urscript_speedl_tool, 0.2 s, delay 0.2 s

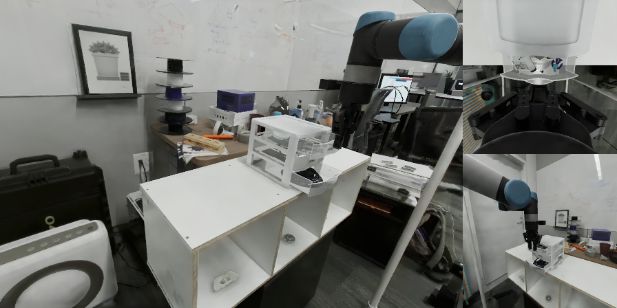R 320 185 584, 0 100 -1, 77 0 63, 30. Camera 653, 3 39 92, 100 -8 0

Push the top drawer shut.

speedl(in_tool([0.052, 0.000, -0.006, 0.00, 0.00, 0.00]), a=5)
rq_move(164)
